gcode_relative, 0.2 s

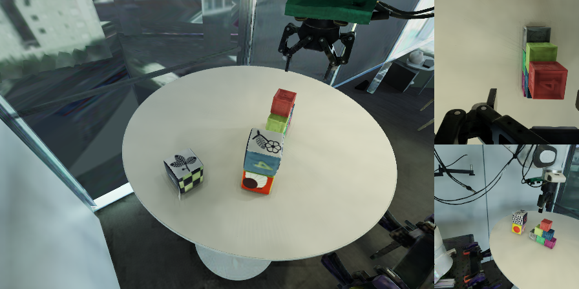R 602 -12 247, -1 0 -100, 88 48 -1, 87. Camera 316 435 504, 58 -37 -72, -55 -84 -1

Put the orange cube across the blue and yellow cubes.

M2
